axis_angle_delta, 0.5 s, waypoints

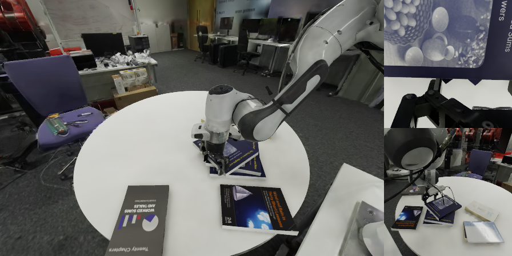R 507 142 42, 0 4 -100, -100 7 1, 87. Camera 228 464 562, 63 -50 -60, -64 -77 -3

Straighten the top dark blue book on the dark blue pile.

position: -3.0 -6.6 0.3; rotation: -0.17 -0.04 0.98 15.5
